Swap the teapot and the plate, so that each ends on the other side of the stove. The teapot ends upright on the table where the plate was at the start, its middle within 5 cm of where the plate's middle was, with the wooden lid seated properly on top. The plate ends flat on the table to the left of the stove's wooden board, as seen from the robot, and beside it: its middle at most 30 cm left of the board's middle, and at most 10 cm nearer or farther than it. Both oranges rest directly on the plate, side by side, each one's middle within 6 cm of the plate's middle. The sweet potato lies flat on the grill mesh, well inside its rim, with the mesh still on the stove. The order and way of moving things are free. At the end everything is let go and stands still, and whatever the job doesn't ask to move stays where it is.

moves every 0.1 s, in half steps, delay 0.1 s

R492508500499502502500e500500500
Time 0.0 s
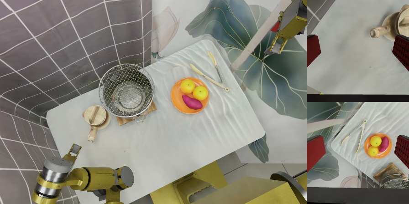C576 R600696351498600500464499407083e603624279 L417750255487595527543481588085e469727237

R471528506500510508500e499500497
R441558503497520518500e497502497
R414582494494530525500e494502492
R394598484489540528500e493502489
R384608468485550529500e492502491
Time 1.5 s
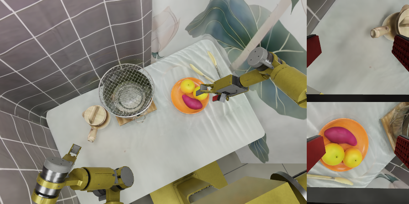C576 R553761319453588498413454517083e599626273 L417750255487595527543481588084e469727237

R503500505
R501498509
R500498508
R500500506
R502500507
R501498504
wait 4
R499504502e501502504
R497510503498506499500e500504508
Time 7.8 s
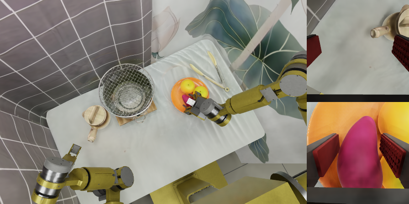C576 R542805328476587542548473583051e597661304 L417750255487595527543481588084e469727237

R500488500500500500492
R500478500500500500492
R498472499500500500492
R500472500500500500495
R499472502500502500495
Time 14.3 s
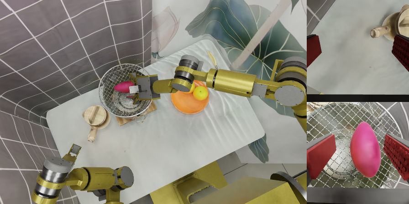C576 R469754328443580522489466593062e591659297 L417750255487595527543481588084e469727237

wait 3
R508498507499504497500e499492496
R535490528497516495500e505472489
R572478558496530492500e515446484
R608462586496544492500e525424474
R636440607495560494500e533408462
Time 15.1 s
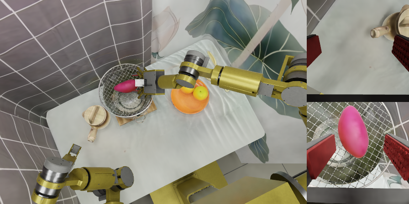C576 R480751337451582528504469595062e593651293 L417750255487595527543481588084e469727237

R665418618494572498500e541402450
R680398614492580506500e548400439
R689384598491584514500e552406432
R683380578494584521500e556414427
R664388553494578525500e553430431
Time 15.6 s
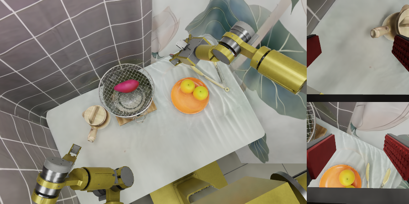C576 R527727365476584548569481569062e604626279 L417750255487595527543481588084e469727237

R635406529494566527500e547446437
R600428514495550524500e536462450
R556458507498528514500e522480471
R520484502498510506500e507492490
R504496499
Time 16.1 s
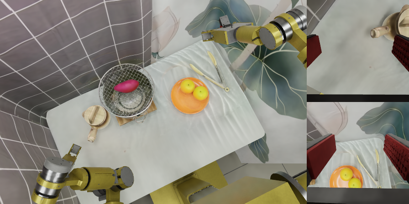C576 R554709371484583553595499530062e614614266 L417750255487595527543481588084e469727237

hold
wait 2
L498502499499498497500e499498502
L496506501496492492500e496490505
L491510501490484486500e495480509
L489514501484478483500e493468515
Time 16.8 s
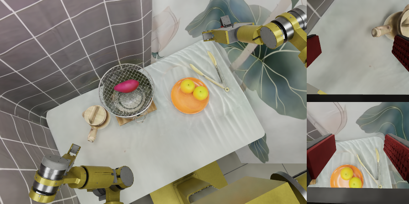C576 R555709371484583553596500530062e614614266 L416751254490597524538482591084e468726237

L491516503481474480500e493462517
L494518506477472478500e488454517
L498516508473474479500e488448517
L498514512472478481500e486444517
L503510518474484483500e487444515
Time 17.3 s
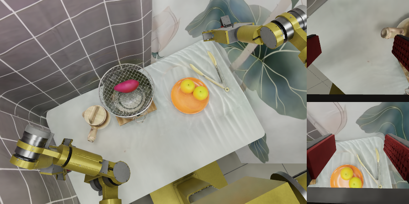C576 R555709371484583553596500529062e614614266 L414756255505600501511498599084e466715242

L506506521474488488500e488444513
L507502525477492493500e491446510
L510498530480496496500e491450508
L509496532484500499500e492456506
L510496530489502501500e494464505
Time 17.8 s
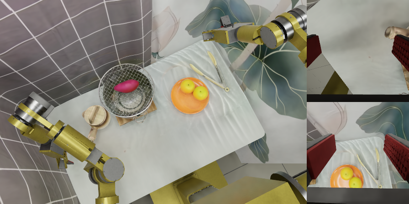C576 R555709371484583553596500529062e614614266 L415757262513597480501520598084e463701245

L507494523493502502500e497474503
L506496514e497484501
L502498507e498494499
hold
hold
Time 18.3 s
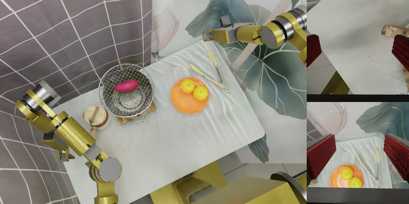C576 R555709371484583553596500529062e614614266 L417756266512596475502525597084e462696245

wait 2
Le500498500
L496500501500496500500e498492499
L493502502500490500500e494486500
L492502504501488498500e492480500
L491504503501484498500e489474501
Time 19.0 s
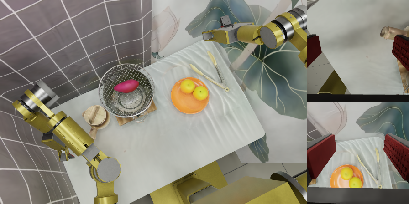C576 R555709371484583553596500529062e614614266 L416756266513596476497525597084e461693245

L490504505501482498500e490470499
L491506508501482498500e488466498
L493510510501482498500e486464498
L498512514501482496500e484462497
L501512517501482496500e484462497
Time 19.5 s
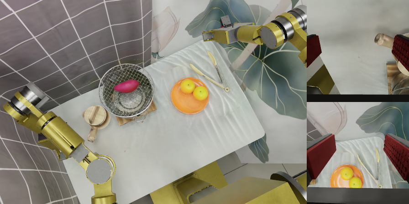C576 R555709371484583553596500529062e614614266 L413759268518596479480525595084e458685245

L504512520501484498500e485462495
L507512525501488498500e485464495
L512512529503490499500e485466495
L515510532503492499500e487468494
L518508535503494499500e485472493
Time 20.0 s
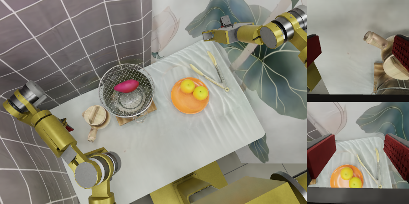C576 R555709371484583553596500529062e614614266 L414762274522596482468525591084e454676244

L520506538505496497500e487474494
L520506536504496499500e489478495
L519504533e493480496
L518500529504498499500e493486496
L512500521e499490497
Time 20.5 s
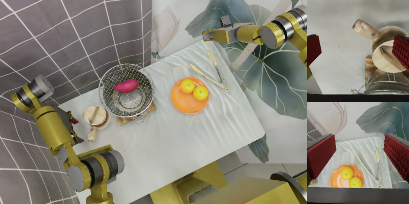C576 R555709371484583553596500529062e614614266 L419764283522596486464522591084e451670242

L505500510e496494499
L505500506e498498499
hold
hold
hold
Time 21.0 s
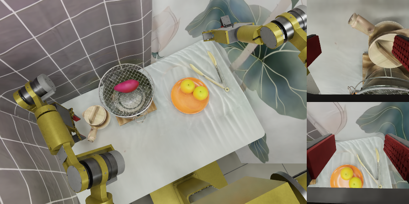C576 R555709371484583553596500529062e614614266 L420764285523596487463521591084e451668242

hold
L499502502502498501500e500496500
L499506510506492500500e501490498
L502510521509484497500e497482495
L502514528514474496500e496474492
L501516532516468496500e501464490
L503518530516464495500e500458487
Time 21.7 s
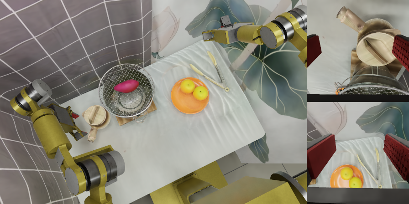C576 R555709371484583553596500529062e614614266 L420767291525597499450514585084e451663241

L506520527516460495500e503454484
L506520521514456496500e506450481
L510522509512456495500e506448479
L511522497509458497500e507448477
L513524485506460500500e510448476
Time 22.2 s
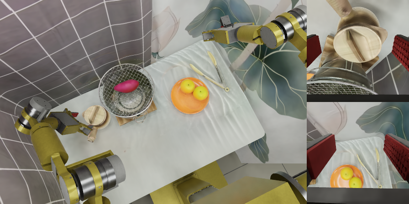C576 R555709371484583553596500529062e614614266 L421773297524594522420506560084e451651236

L515522473504462501500e512450474
L514520462501466503500e511456476
L512518455501472504500e509460478
L510514455499476504500e508466480
L507512458499482504500e507474483
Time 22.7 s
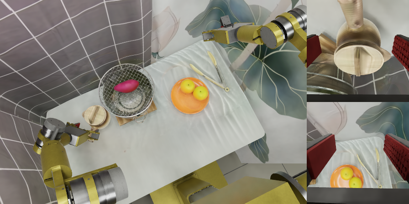C576 R555709371484583553596500529062e614614266 L424779289513594531405503531084e453640230

L504508466499488504500e506482487
L503504476497492501500e504488493
L500502492e501496496
L499502496
L499500496
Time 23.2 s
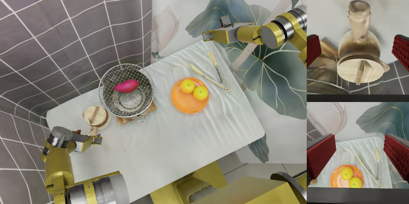C576 R555709371484583553596500529062e614614266 L425781283509595531402502522084e454636228

hold
hold
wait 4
L498526512e490520514
L500586534e472564542
L505630539e463600558
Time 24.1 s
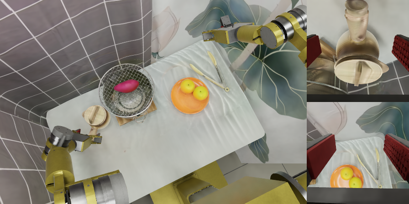C576 R555709371484583553596500529062e614614266 L424785286508594532402501522084e453639229

L507608523e472584542
L506550506e488536517
L503512499
hold
hold
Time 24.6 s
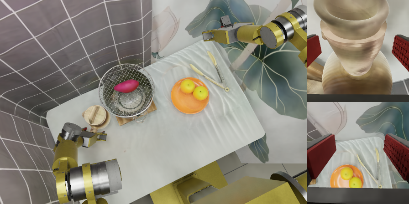C576 R555709371484583553596500529062e614614266 L426803289509595531402502522084e448653237

hold
L502500501500500500460
L500498500500500500460
L500498500500500500460
L500500500500500500460
L500498500500500500464e480492492
L500498500500500500465e478490491
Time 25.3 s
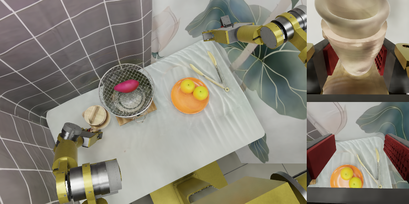C576 R555709371484583553596500529062e614614266 L425803290508595531402501522035e448653237

L503498503502500501465
L500498500
L493488496
L486482491
L491488495
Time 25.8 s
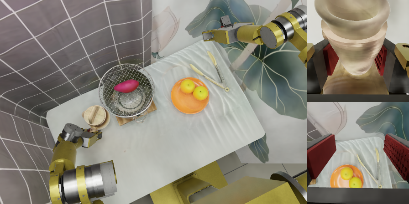C576 R555709371484583553596500529062e614614266 L425801289508595531402501522035e445651236

L491486495e478484485
L488480492e474478482
L489476495
L487476494
L491486495
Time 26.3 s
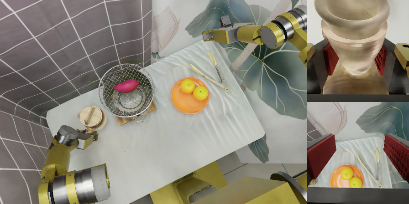C576 R555709371484583553596500529062e614614266 L421796287508595531402501521035e442647233

L498496499
hold
hold
hold
hold
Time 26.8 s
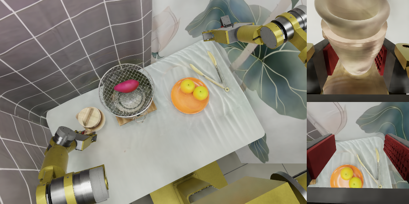C576 R555709371484583553596500529062e614614266 L421795286508595531402501521035e441646232

hold
hold
hold
L507498490498506499490e497494495
L532496464498522499490e486480483
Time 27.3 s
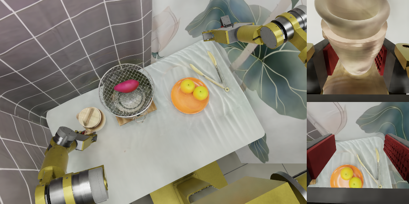C576 R555709371484583553596500529062e614614266 L421795286508595531403501522035e441645231

L559490439500538500490e477466468
L575484427500544500490e474460461
L573482433501544498490e476464463
L548484458503530499490e485476474
L517494484500510500490e495490490
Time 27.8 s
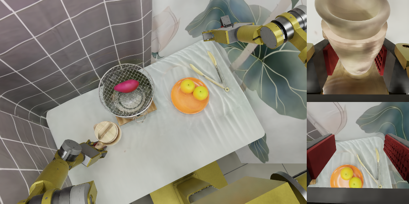C576 R555709371484583553596500529062e614614266 L437792269519595526416501555035e436637224

L503498497
hold
hold
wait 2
L516502501500508500490e499502502
L563506501500530500490e512504510
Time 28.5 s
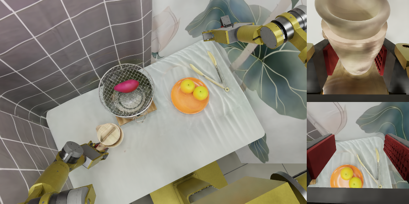C576 R555709371484583553596500529062e614614266 L439791268520595525419501558035e436636223

L614510496498558499490e530508524
L649514485498578499490e543512530
L664516469500586500490e551514532
L662514456500588500490e555514532
L643512450501582498490e552516529
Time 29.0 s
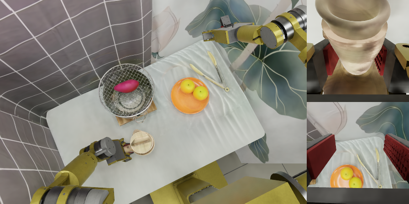C576 R555709371484583553596500529062e614614266 L473794265531595509469501595035e444639229

L611512453501564498490e542514521
L566508468501538498490e527510513
L525502487500514500490e510502503
L503500497
hold
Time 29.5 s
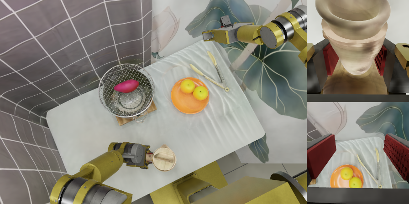C576 R555709371484583553596500529062e614614266 L493796256533594496510501599035e453642234

hold
hold
L502512501e498510506
L500536500e499530518
L501542498e500534521
L501522496e501518511
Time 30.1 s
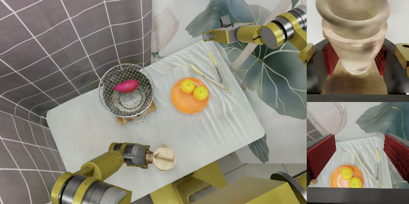C576 R555709371484583553596500529062e614614266 L493800256532594496510501600035e452644235

L501504498
hold
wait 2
L500498500500500500524
L498498499500500500524
L498498499500500500522
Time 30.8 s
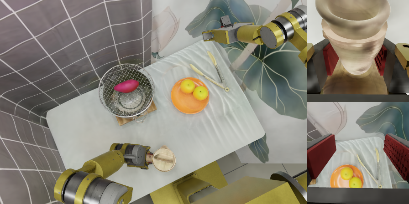C576 R555709371484583553596500529062e614614266 L493802255532594495510501599043e452646236

L500500500500500500508
hold
hold
L489470503e488476484
L468404509e468428446
L457358510e460398414
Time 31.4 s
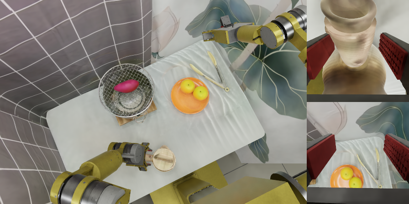C576 R555709371484583553596500529062e614614266 L491796256533594496510501599058e451643234

L469384507e469420424
L487450507e488466465
L499490504
hold
hold
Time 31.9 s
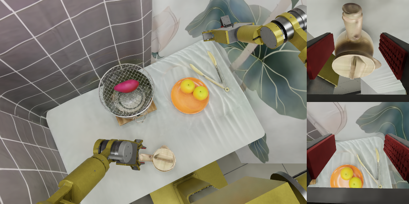C576 R555709371484583553596500529062e614614266 L486777258533595497510500599058e444630221

hold
L508504521510504495500e480510502
L522512570531514482500e443532508
L527514596543518478500e419550511
L517510574532510485500e435544507
L506504527511502493500e472520502
hold
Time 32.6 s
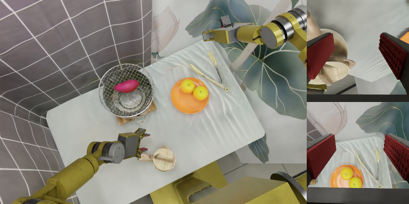C576 R555709371484583553596500529062e614614266 L490780273545588516519474595058e432637223

hold
hold
hold
L505504504503502499500e499504502
L516512515509506497500e496516511
L533520529518510495500e492532520
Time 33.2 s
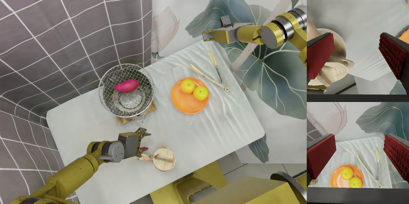C576 R555709371484583553596500529062e614614266 L491781275546587517520471594058e431639224

L547528538523514494500e489548528
L558534543530516492500e487562536
L564538545534518492500e486574538
L565536547535516494500e489584536
L562532549539512495500e490588532
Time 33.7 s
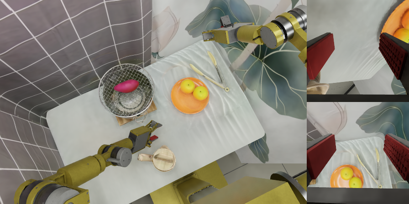C576 R555709371484583553596500529062e614614266 L505788288554577534530444577058e428654232

L553530546539506497500e489592528
L545528537535504500500e493590523
L536524532531500501500e495586517
L526522525528498504500e496578511
L516518517522498505500e498564506
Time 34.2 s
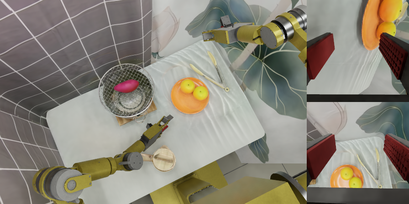C576 R555709371484583553596500529062e614614266 L517794300556561556534421551058e426677238

L509514511515498505500e499548504
L505510506510498503500e501528503
L503506499e500510500
L503502499
hold
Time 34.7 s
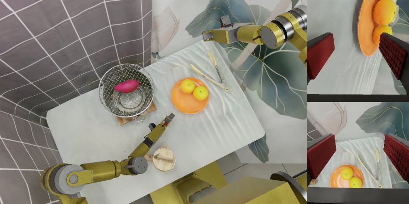C576 R555709371484583553596500529062e614614266 L519797303554555564535417543058e426687239

hold
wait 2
L498500499500500500463
L497498497500500500463
L499498497500500500473
L500500500500500500493
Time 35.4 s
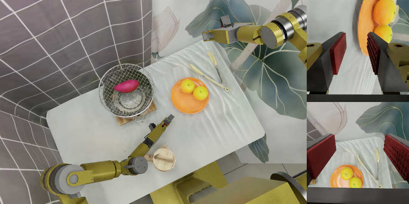C576 R555709371484583553596500529062e614614266 L519797303554555564535417543021e426687239

L500500500500500500506
hold
hold
hold
L505508510e509504505
L523526534e531520516
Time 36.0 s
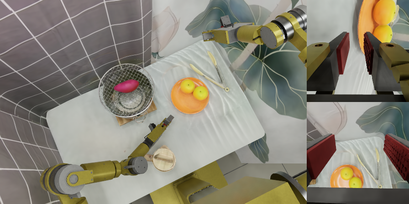C576 R555709371484583553596500529062e614614266 L519797303553555564535417543019e427687240

L542544555e554538523
L554550561e564548524
L555544553e559546518
L540528533e541530510
L517512512e516512503
